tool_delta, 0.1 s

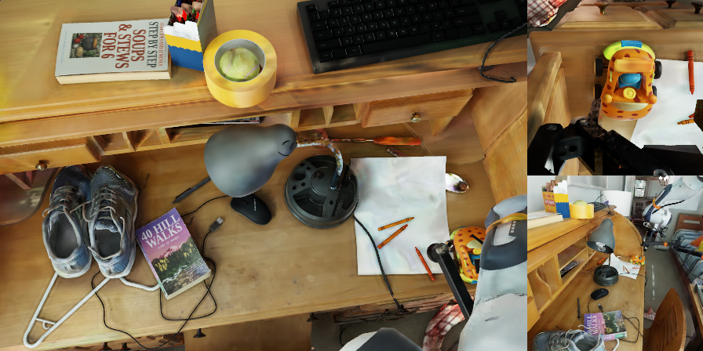R 465 984 195, -9 98 20, -99 -6 -13, 86. Camera 1115, 0 93 36, 100 0 0

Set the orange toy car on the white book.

R498492516498497500501
